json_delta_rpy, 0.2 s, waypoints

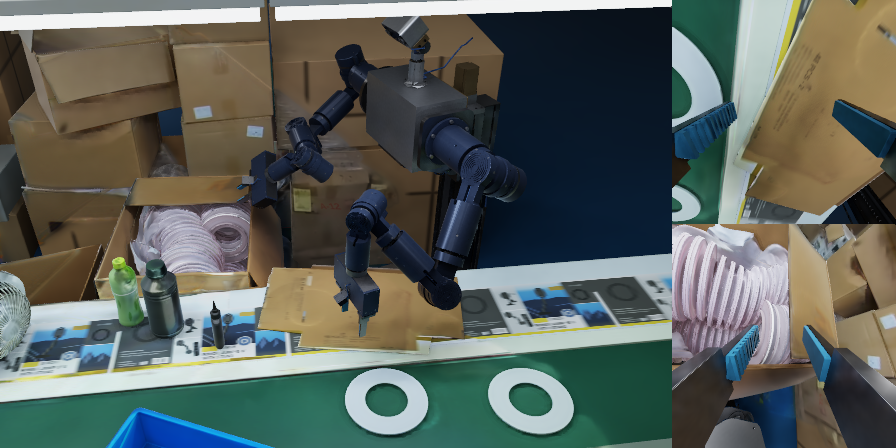R 564 -205 136, 46 -61 -64, -29 -79 54, 43. L 466 422 88, 2 -2 -100, 1 -100 2, 91. Base. Camera 1002 1492 1201, -34 -75 -56, -91 41 0

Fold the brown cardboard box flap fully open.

{"right": {"position": {"x": -0.1, "y": 0.6, "z": 0.0}, "rotation": {"roll": 0.1, "pitch": 0.0, "yaw": 0.1}}, "left": {"position": {"x": -0.1, "y": 0.3, "z": -0.1}}, "base": {"forward": 8.7, "left": -2.5, "turn_left": 0.0}}
